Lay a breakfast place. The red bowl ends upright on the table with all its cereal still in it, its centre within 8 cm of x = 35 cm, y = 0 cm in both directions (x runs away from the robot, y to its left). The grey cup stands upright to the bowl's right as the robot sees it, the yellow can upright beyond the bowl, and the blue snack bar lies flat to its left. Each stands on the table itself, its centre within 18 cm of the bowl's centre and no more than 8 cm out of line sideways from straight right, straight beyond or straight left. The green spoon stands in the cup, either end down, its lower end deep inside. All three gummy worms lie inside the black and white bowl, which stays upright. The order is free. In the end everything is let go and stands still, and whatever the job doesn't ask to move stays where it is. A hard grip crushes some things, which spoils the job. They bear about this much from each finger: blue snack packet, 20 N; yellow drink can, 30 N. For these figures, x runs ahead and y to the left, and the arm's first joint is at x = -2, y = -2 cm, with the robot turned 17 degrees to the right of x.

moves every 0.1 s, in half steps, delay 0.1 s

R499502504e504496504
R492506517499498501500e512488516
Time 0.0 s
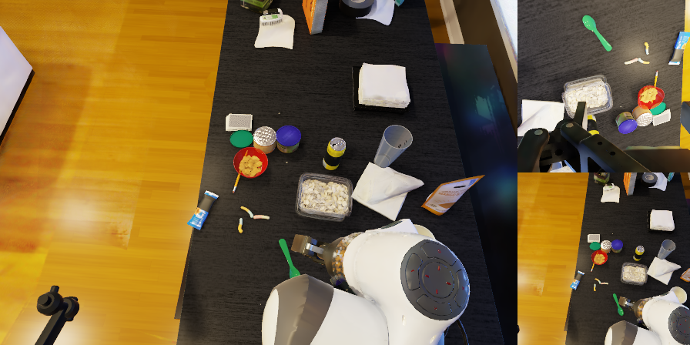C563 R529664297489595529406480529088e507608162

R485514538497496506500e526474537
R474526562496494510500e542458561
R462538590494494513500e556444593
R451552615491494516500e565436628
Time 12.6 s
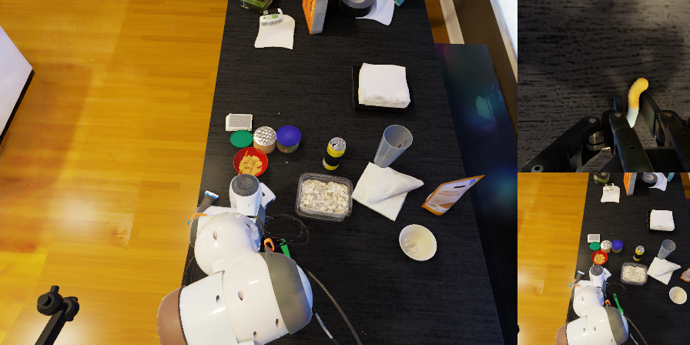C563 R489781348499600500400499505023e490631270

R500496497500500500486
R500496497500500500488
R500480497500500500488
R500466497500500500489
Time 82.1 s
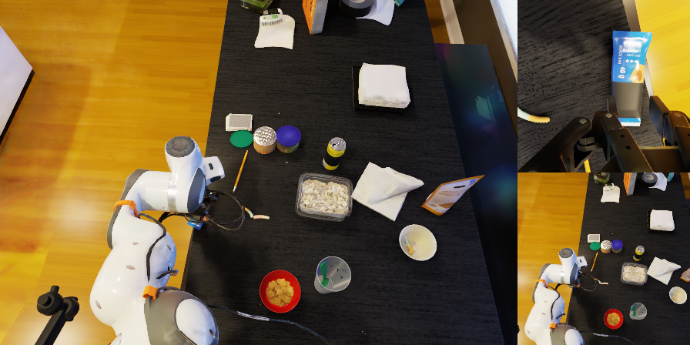C563 R451760362499600499407500538036e460643255

R499500507
hold
R501496499
R503496497
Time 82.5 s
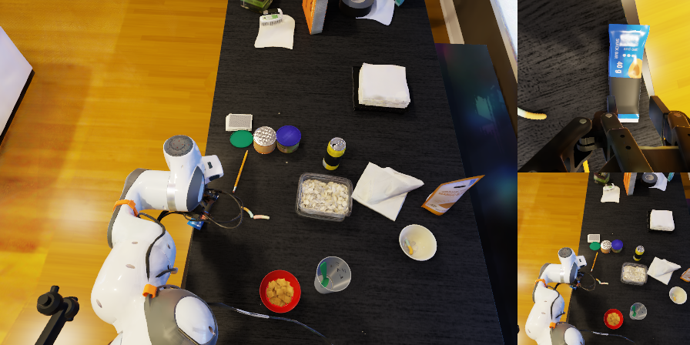C563 R451761364500600500408500539036e459644256

R504496496
R504496496
R504496496
R504496496
R503496497
R501496496
R501496496
R501496496
R501496496
R501496496
R501496496
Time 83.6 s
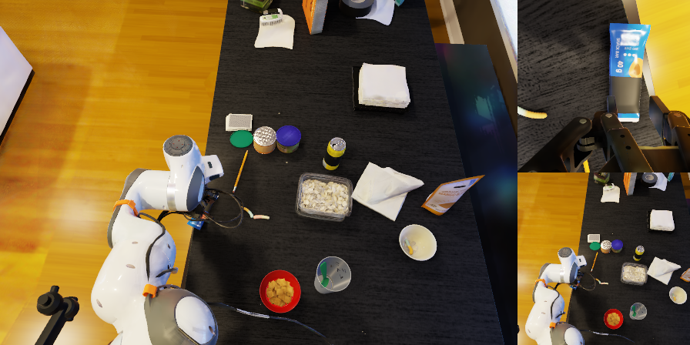C563 R451761364501600500408500538036e459644256

R501496496
R501498496
hold
hold
hold
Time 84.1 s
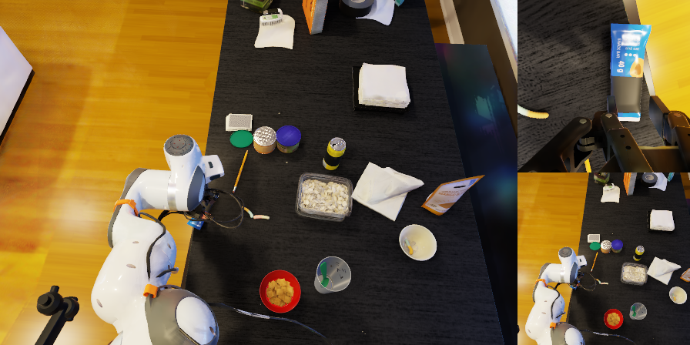C563 R451760364500600500408500539036e460644256

hold
hold
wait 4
R499528501500500500536
R497556503500500500536
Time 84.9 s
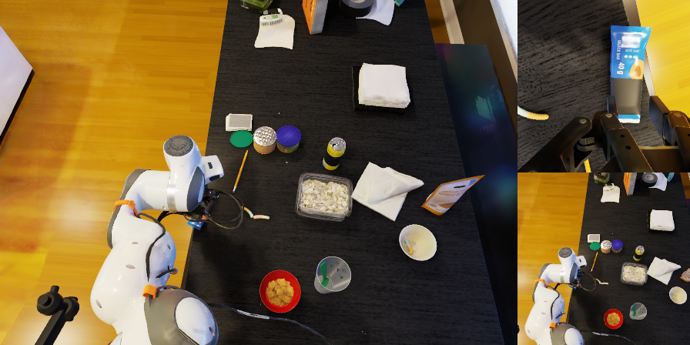C563 R451760363500600500408500539037e459644256

R496554504500500500533
R496570510501500501525
R497574519504502501516
R496574526506502503508
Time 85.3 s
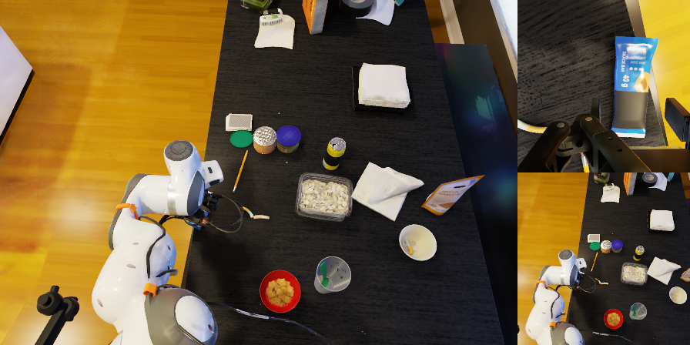C563 R451766361501600497408502538068e459645256

R493560529506502503500
R492556530506502503500
R490550532506502505500
R489548530506502505500
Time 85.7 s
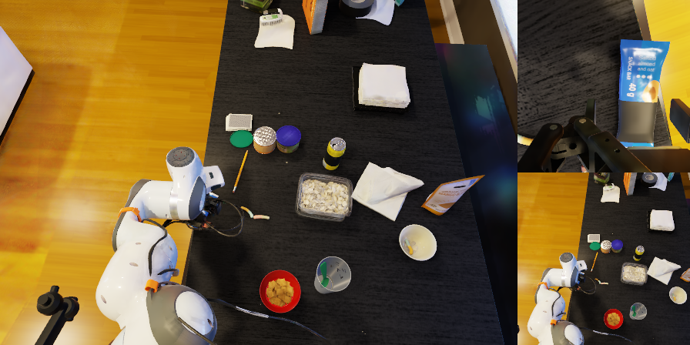C563 R451772360502600497408503538072e458649257

R492546530506502505500
R493544529506502505500
R493544529506502505500
R492544527504500504500
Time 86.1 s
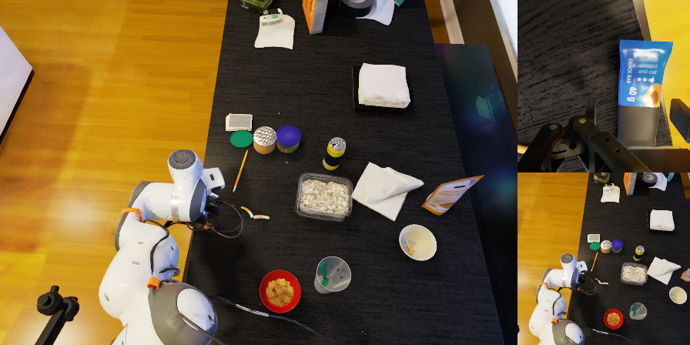C563 R451775360502600497408503539072e458651259

R492542527506500503500
R492536527506500503500
R492532527507500504500
R493528526506502505500
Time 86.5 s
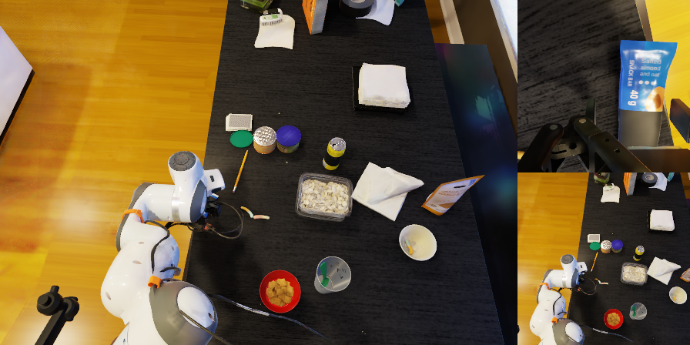C563 R451778361502600497408503538072e458653259

R493524526506502505500
R493524526506502505500
R493522526504502504500
R495522520
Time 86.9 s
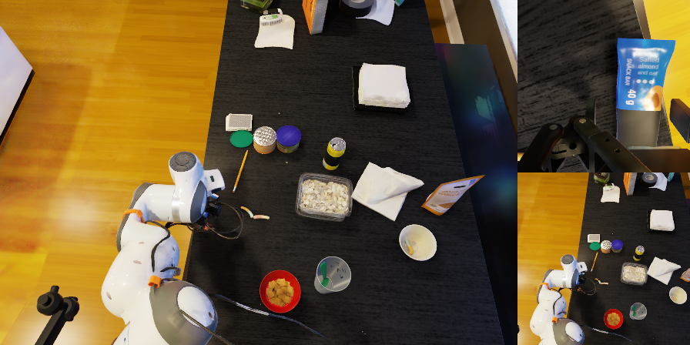C563 R451779362501600498408502539072e458654260

R498518514
R498510509
R499502504
R497496500
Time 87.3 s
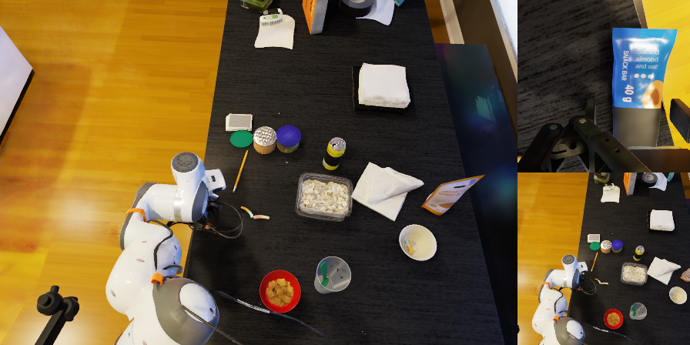C563 R451782364500600499408501540072e459657261

R499494499
R500494497
R501496496
R501496496
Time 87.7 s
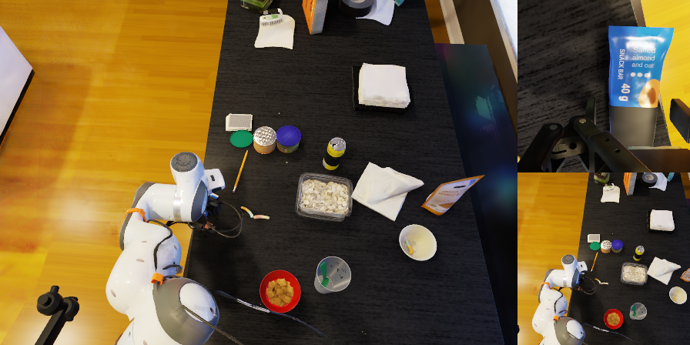C563 R450782364500600500408500539072e459657261

R501496496
R501496496
R501496496
R503496494
R503496494
R503496494
R501496496
R501496496
R501496496
R501496496
R501498496
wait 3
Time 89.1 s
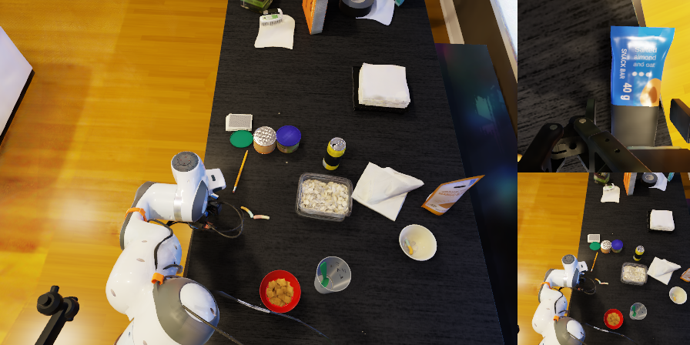C563 R450781364500600500408500540072e459657261

hold
R499500499500498500476
R500500500500498500476
R500500500500500500479
R500500500500500500488
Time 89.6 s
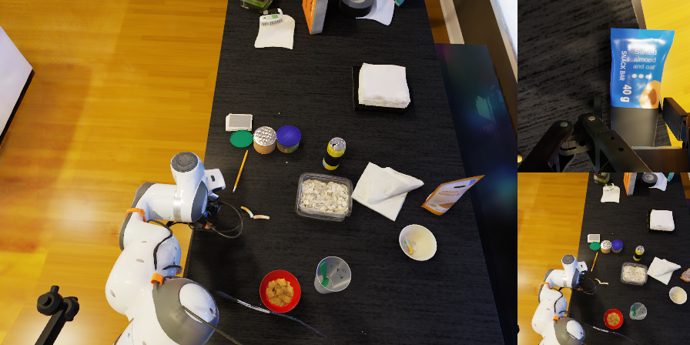C563 R450781364500600500408500539055e459657261

hold
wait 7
R500484500
R500468500
R508460485500498500500
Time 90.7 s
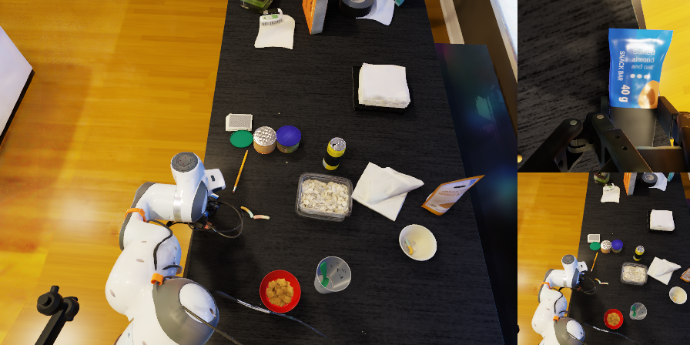C563 R450781364500600500408500539048e459657261

R514460475500496500500
R518466465499494499500
R519474464500494497500
R518478471500494497500
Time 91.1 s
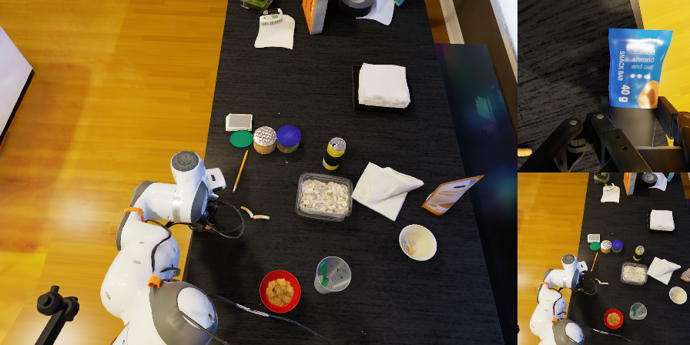C563 R450777362499600499407499538048e458652259

R517482478503494497500
R518482483503496497500
R518484489505496497500
R516482491505496497500
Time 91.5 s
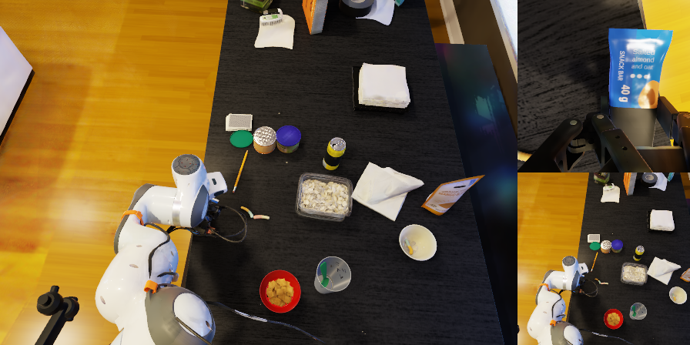C563 R452775356499600497407500535048e458648256

R515484495505496497500
R511486499505496497500
R510488507505498497500
R509490511505498497500
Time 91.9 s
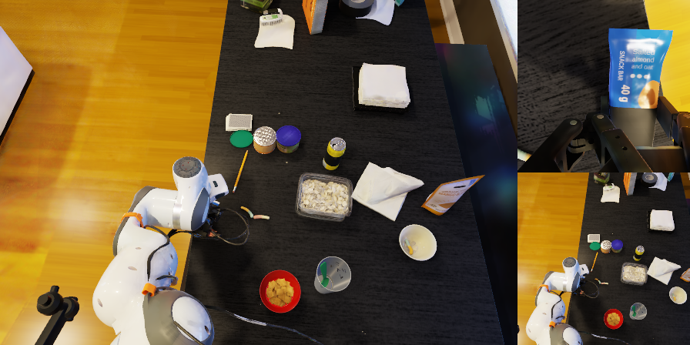C563 R453774354499600497406500534048e458645255

R509492514505500497500
R509492514505500497500
R506494511505500497500
R505496507
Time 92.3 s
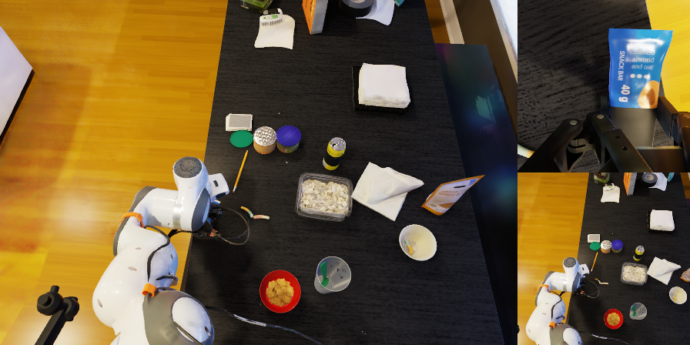C563 R454773355499600499406499534048e458645255

R500498503
R500498500
hold
hold
